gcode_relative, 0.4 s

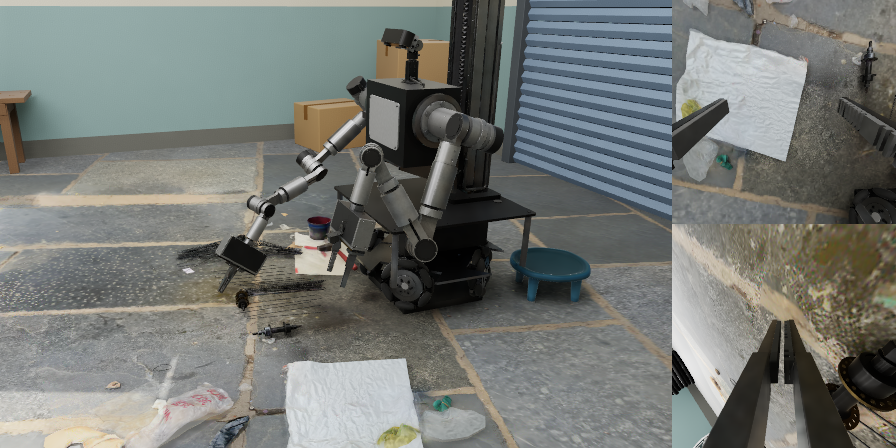R 606 -144 50, 60 18 -78, -78 -9 -62, 3. L 392 399 306, 29 0 -96, -1 -100 0, 92. Camera 862 1675 937, -32 -88 -34, -94 34 0

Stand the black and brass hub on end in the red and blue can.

T1 G91 G1 X-43.8 Y-22.9 Z23.4 A6.1 B17.3 C-4.8 S16.0
